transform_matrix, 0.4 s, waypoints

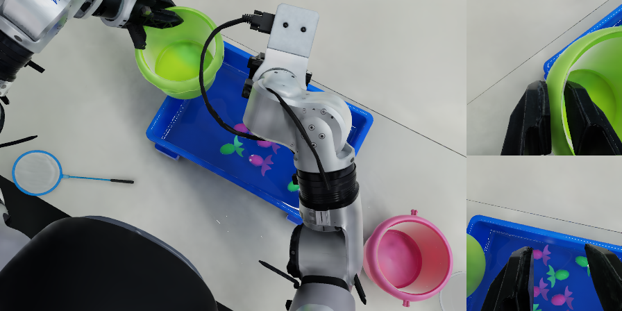R 380 16 179, 63 18 -75, 21 -98 -6, 41. L 384 180 181, 51 -46 -73, -66 -75 1, 15. Camera 111 -44 744, 22 11 -97, 44 -90 0
right matrix: 0.745 0.209 0.633 0.380 0.122 -0.976 0.179 0.016 0.656 -0.056 -0.753 0.179; gripper: 0.041
left matrix: 0.552 -0.662 0.507 0.384 -0.480 -0.750 -0.455 0.180 0.681 0.008 -0.732 0.181; gripper: 0.015

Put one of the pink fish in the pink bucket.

right matrix: 0.705 0.118 0.699 0.386 0.021 -0.989 0.147 0.030 0.709 -0.089 -0.699 0.122; gripper: 0.047
left matrix: 0.581 -0.608 0.542 0.365 -0.436 -0.794 -0.423 0.252 0.687 0.010 -0.726 0.175; gripper: 0.000
